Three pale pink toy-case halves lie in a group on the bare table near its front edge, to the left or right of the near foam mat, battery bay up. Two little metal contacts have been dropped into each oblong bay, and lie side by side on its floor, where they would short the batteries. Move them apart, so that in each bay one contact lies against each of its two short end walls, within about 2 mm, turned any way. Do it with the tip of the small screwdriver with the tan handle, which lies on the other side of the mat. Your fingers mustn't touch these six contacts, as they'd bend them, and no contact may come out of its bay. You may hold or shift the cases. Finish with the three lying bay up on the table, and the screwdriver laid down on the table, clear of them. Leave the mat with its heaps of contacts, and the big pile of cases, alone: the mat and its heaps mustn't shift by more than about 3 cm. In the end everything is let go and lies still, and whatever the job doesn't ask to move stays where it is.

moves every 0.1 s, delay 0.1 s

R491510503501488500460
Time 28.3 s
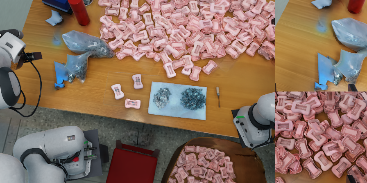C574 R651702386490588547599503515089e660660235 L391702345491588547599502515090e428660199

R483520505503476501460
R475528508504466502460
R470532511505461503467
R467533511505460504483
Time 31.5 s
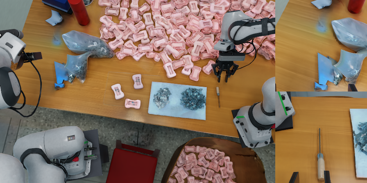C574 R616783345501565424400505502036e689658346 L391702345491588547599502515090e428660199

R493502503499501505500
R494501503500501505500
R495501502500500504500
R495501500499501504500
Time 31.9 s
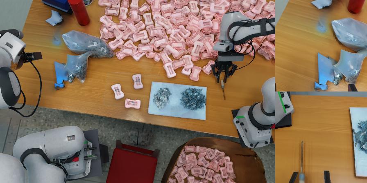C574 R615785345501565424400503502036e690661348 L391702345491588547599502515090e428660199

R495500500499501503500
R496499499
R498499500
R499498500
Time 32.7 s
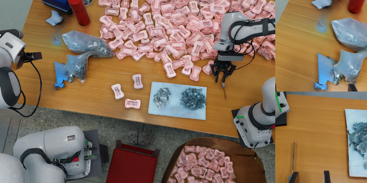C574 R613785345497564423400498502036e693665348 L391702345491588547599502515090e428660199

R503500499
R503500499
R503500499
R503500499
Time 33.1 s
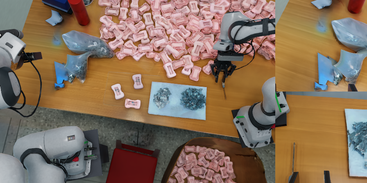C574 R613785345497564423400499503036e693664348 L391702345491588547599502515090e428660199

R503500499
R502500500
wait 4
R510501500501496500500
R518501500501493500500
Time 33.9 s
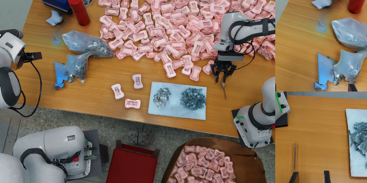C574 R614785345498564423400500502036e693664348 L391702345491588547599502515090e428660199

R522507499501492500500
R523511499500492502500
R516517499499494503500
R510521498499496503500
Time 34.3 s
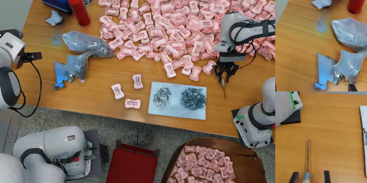C574 R620787346506565424400503495036e693664348 L391702345491588547599502515090e428660199

R504522497498498503500
R498521498499499504500
R493519499499499505500
R492517500499500506500
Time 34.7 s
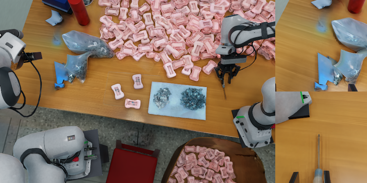C574 R624791345508565425400505493036e692665349 L391702345491588547599502515090e428660199

R491513500498500506500
R490511500498501506500
R489509500498501507500
R489509501498501507500
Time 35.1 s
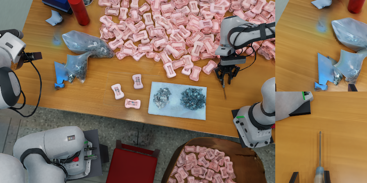C574 R624793345509565425400506493036e692665350 L391702345491588547599502515090e428660199

R489508501498501507500
R489508500498501507500
R490507500498501506500
R492505500498501504500
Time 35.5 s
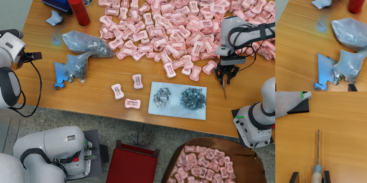C574 R623794345507565425400502493036e692667351 L391702345491588547599502515090e428660199

R494503500498500503500
R497502500
R499502500
R500502500
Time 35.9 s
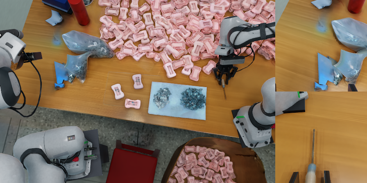C574 R622794345505564423400500493036e694669352 L391702345491588547599502515090e428660199

R500502500
R500502500
R500501500501500500495
R500500500501500500495
R500500500501500500489
R499500499501500500493
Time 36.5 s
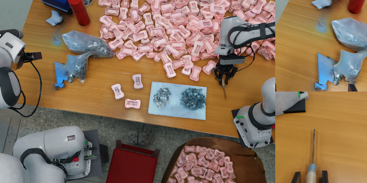C574 R622794345505564423400500493030e694669352 L391702345491588547599502515090e428660199

R499500499501500500488
R499499499501500500493
R499499499501500500488
R499499499501500500493
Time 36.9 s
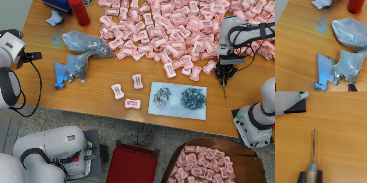C574 R622794345505564423400500493018e694669352 L391702345491588547599502515090e428660199

R499499499501500500482
R499499499501500500487
R499499499501500500487
R499499499501500500487
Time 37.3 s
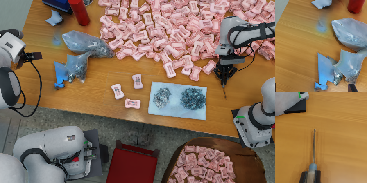C574 R622794345505564423400500493013e694669352 L391702345491588547599502515090e428660199

hold
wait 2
R500499498
R501499498
R502499498
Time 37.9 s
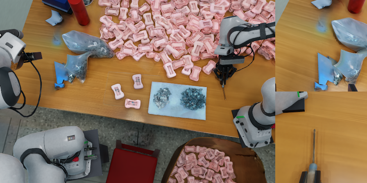C574 R621794345505565424400499493013e694669352 L391702345491588547599502515090e428660199

R502499499
R503499499
R503499499
R503499499
R502499500
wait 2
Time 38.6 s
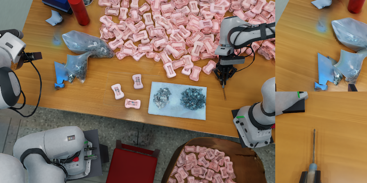C574 R621794345505564424400499493013e694669352 L391702345491588547599502515090e428660199

hold
hold
R501492500
R501485500
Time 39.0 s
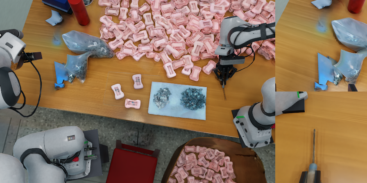C574 R621794345505565424400500493013e695669351 L391702345491588547599502515090e428660199

R502477500
R503471499
R504465498
R504460496
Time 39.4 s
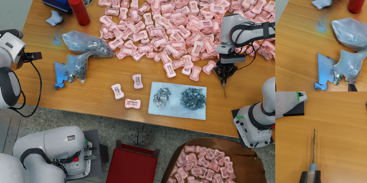C574 R620789346505566425400499493013e696668349 L391702345491588547599502515090e428660199

R504454495498501498490
R504450495498501498490
R495449495501505498490
R486449495503508499490
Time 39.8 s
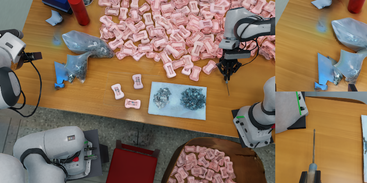C574 R620775347503567426400499495013e699662340 L391702345491588547599502515090e428660199

R473460493507514499490
R464470491510518498490
R455480489513522498490
R450485487514523498490
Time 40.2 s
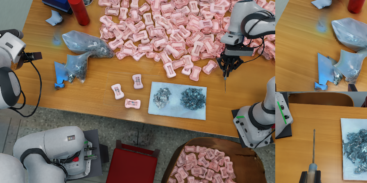C574 R612765347494574433400500508013e701657331 L391702345491588547599502515090e428660199

R447487485514524497490
R444487484514525496490
R441487482514526494490
R439487481515527493490
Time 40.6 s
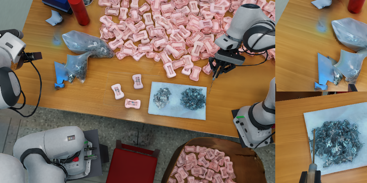C574 R596760344482585451406499534013e702653322 L391702345491588547599502515090e428660199

R436488479515528491490
R434489478515528489490
R431491477515529486490
R426492477515530484490
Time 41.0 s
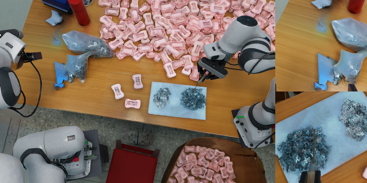C574 R574754337478595476423498564013e691644315 L391702345491588547599502515090e428660199

R420492475514531481490
R413491476513531480490
R407490476512531478490
R404491475510530477490
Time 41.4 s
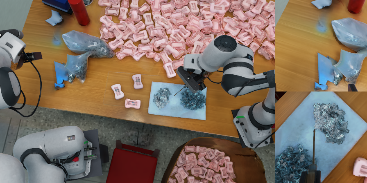C574 R557750330488599495446498584013e671635310 L391702345491588547599502515090e428660199

R401491475508530475490
R399492474506531475490
R399493477504530475490
R420496482502521482490
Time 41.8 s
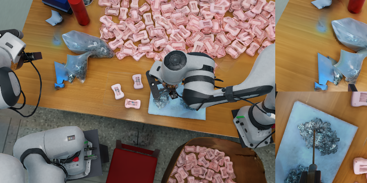C574 R531747322515599504481499598013e632635301 L391702345491588547599502515090e428660199

R423497482501519483490
R441496483499514488490
R440505482498515488490
R435517481497516488490
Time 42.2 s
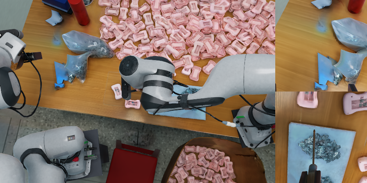C574 R514748320530595503501497600013e605646296 L391702345491588547599502515090e428660199

R448534483497511491490
R460549485497505494490
R474551485497500497490
R483543483496499499490
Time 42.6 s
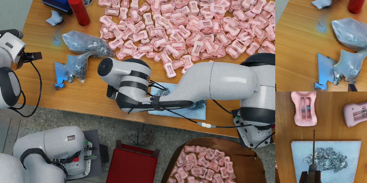C574 R505761321539592499511496599013e591659297 L391702345491588547599502515090e428660199

R484522482496499501490
R485505482496499503490
R485495483496499503490
R485492483497499503490
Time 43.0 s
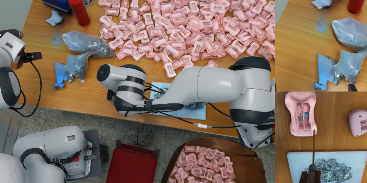C574 R505769320540591499512496599013e587664297 L391702345491588547599502515090e428660199

R486493482497498503490
R487494482496498503490
R490495485497498502490
R494497490
